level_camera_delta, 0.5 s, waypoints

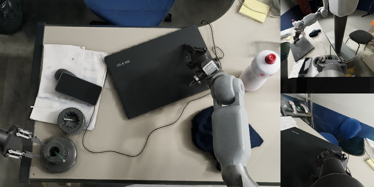R 170 1283 553, -37 56 74, 74 -31 60, 0. L -308 1126 140, 64 75 -15, -38 13 -92, 37. Camera 1311, 0 96 27, 100 0 0

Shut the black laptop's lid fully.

R500509501500500500500 L500500500500500500499
